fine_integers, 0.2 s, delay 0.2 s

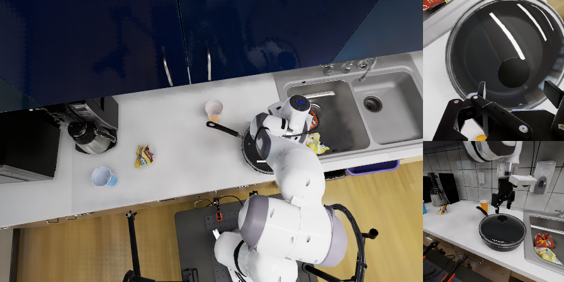R 429 -229 161, -2 1 -100, -87 50 2, 87. Camera 133 115 1221, 30 -6 -95, -18 -98 0
42870,-22928,16065,15618,-27093,-305,8720

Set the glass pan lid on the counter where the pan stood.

42140,-23148,16504,16015,-27012,-125,8720
